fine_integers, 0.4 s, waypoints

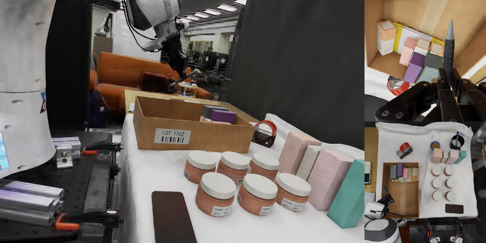R 447 411 253, 51 -1 -86, -31 93 -19, 12. Camera 183 -450 347, 31 90 -31, 95 -27 19
44706,41142,25299,-4839,25651,-1411,1210

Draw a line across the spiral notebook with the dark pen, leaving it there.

40071,53972,25037,-5696,22919,-228,25
